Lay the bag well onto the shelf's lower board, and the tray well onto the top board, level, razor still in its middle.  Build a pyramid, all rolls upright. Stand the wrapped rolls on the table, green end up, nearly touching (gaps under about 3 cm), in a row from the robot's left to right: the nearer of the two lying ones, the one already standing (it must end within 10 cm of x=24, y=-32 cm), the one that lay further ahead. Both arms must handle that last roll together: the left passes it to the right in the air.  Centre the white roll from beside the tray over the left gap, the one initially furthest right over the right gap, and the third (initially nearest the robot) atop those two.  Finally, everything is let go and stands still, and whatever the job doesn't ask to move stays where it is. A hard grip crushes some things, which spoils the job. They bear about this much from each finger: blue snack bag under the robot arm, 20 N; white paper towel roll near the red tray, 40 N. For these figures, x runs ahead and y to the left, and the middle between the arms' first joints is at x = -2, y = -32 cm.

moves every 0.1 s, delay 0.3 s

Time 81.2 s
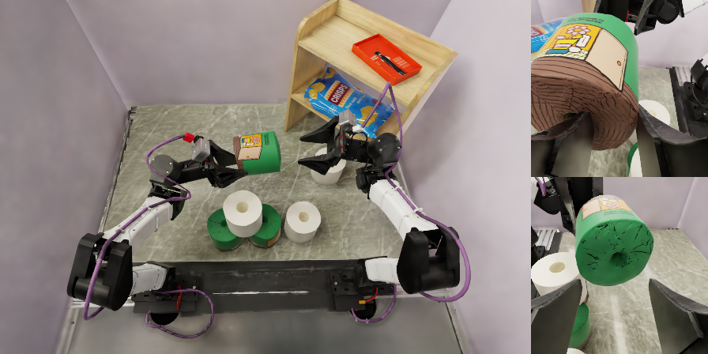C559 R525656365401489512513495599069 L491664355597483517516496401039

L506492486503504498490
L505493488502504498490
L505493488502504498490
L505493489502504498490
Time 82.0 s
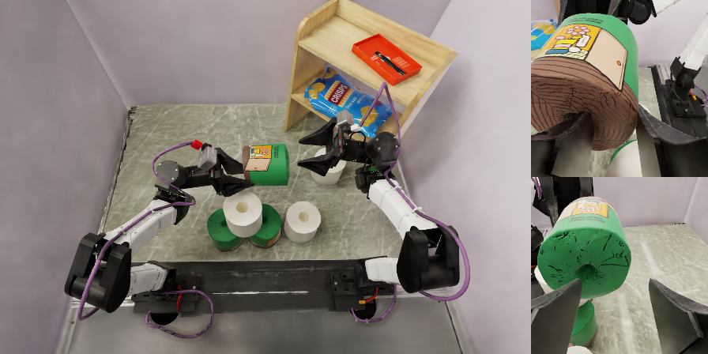C559 R525658365401491512512498599069 L495664348598483506506497400039

R500498500 L500494498
R500498500 L500493498
R500498500 L500493498
R500498500 L500493498
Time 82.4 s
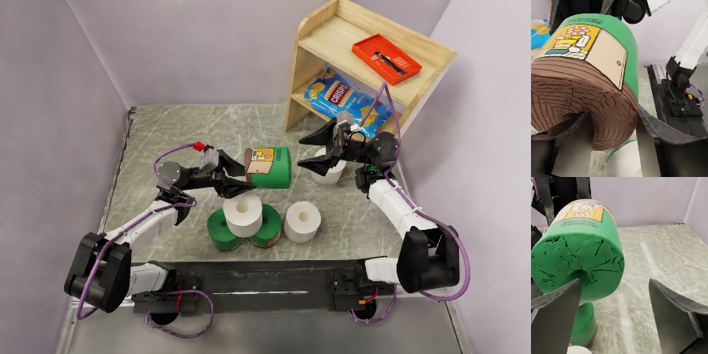C559 R525658365401491512512498599069 L496665347598483505505497400039

R500498500 L500493498
R500498500 L499494499
R500498500 L500496501
R500498500 L500498502
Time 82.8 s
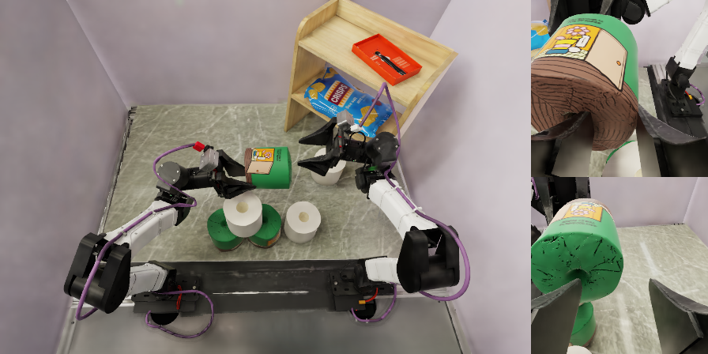C559 R525658365401491512512497599069 L496664346598483505504498400039

R500498500 L500499503
R500498500 L500499503
L500499503
L500499503
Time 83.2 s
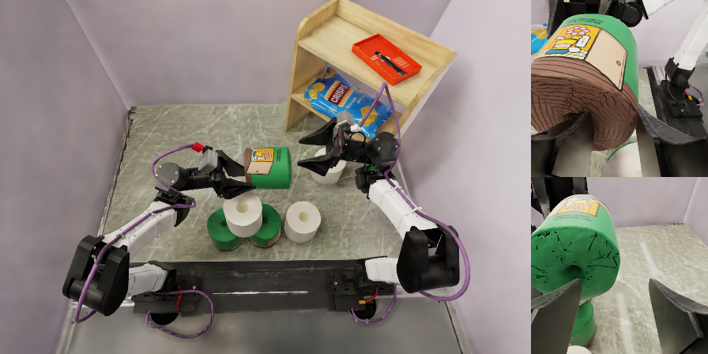C559 R525658365401491512512497599069 L496663346598482505505499400039

L500499502
L500499502
L500499502
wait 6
R499499501
R498500502500499501500
R494502503499498500500
R491504504
R486507505497496500500
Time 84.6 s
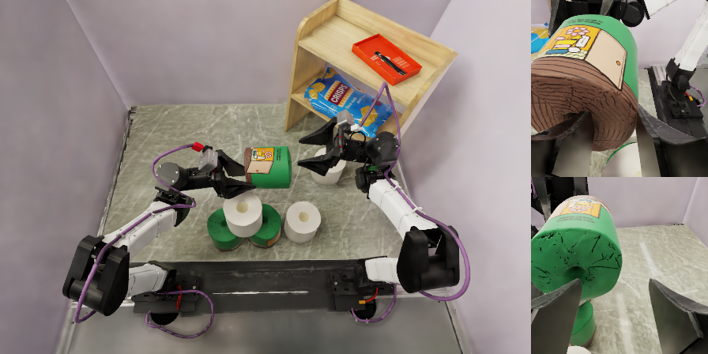C559 R525657365401490512512497599069 L496663346598482505505498400039

R484511506495496500500
R482513507494496499500
R483512506495496499500
R486509505497497500500
